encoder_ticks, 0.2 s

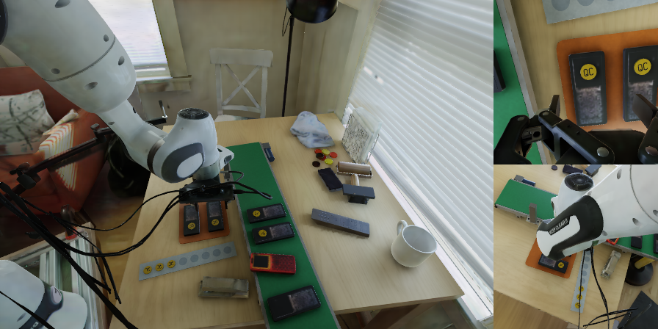R joints 6 18 6 -144 -9 161 -41, 446 105 58, 0 -1 -100, -89 46 0, 88. Camera 303 -359 679, 38 63 -68, 85 -53 -2
2119,2250,2113,408,1943,3879,1581,88

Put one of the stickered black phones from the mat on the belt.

2115,2311,2120,442,1920,3907,1534,89
